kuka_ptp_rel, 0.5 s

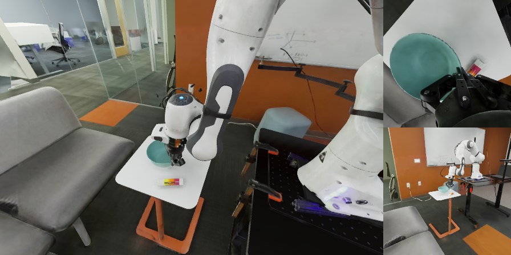R joints 15 43 -7 -129 -8 179 -43, 530 64 86, 13 -7 -99, -86 49 -15, 4. Camera 318 419 608, 28 -74 -61, -92 -39 5

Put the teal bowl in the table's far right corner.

PTP_REL {A1 -6.40, A2 2.94, A3 2.33, A4 8.65, A5 -0.79, A6 -5.23, A7 -3.90}
GRIP(0.0)
